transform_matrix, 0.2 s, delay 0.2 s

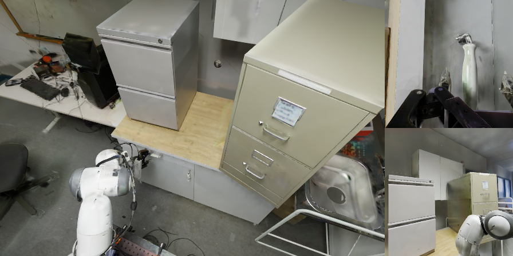R 648 204 -91, 83 -38 -41, -46 -2 -89, 62. Camera 96 -345 1110, 58 25 -77, 40 -92 0
matrix: -0.326 -0.455 0.829 0.648 -0.926 -0.025 -0.378 0.204 0.193 -0.890 -0.413 -0.091; gripper: 0.062

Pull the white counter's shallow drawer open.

matrix: -0.318 -0.452 0.833 0.655 -0.928 -0.033 -0.372 0.201 0.196 -0.891 -0.409 -0.086; gripper: 0.018
